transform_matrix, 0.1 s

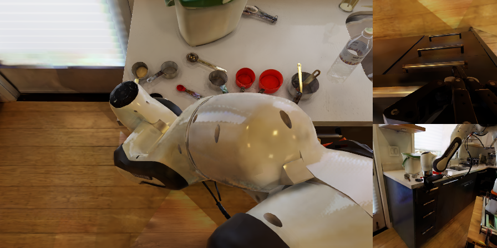R 535 100 -82, -2 -17 -98, 40 90 -17, 0. Camera 224 104 691, 44 -11 -89, -24 -97 0
matrix: -0.918 0.395 -0.021 0.535 0.393 0.903 -0.172 0.100 -0.049 -0.167 -0.985 -0.082; gripper: 0.000

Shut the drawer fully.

matrix: -0.924 0.383 -0.003 0.559 0.374 0.902 -0.215 0.089 -0.079 -0.199 -0.977 -0.081
